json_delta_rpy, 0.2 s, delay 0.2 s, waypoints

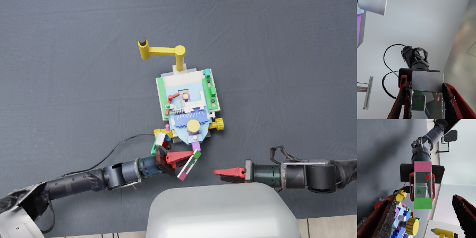R 230 -76 226, 14 92 -37, 20 34 92, 55. L 285 0 191, 10 -95 30, 25 32 91, 34. Camera 169 47 1035, 26 -3 -97, -10 -99 0

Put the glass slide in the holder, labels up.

{"right": {"position": {"x": -0.1, "y": 0.0, "z": 0.2}, "rotation": {"roll": -0.2, "pitch": 0.3, "yaw": -0.6}, "grip": 0.56}, "left": {"position": {"x": -4.2, "y": -5.4, "z": -0.9}, "rotation": {"roll": -1.2, "pitch": 0.2, "yaw": -0.7}, "grip": 0.00}}
